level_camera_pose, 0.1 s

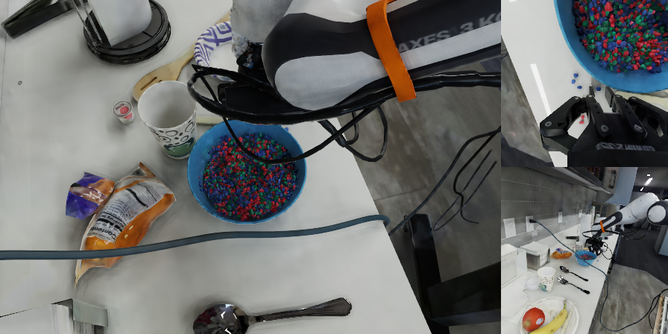R 20 522 361, 0 100 0, -99 0 -11, 27. Camera 539, 1 89 46, 100 -1 0
R505631340500600500401500489027

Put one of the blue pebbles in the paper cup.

R505632340500600500401500488027
